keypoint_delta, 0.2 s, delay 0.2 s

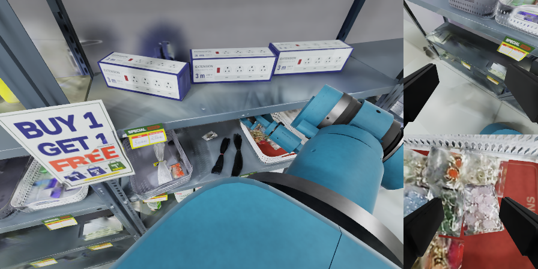R 381 716 676, 51 83 23, 39 2 -92, 60. L -563 655 37, -59 62 52, 66 0 75, 72. Base. Head -49 46. Camera 772, 0 72 69, 100 0 0

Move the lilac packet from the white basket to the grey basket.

R503500494499500505503500497 L500500500500500500500501500 B500500500 E501500
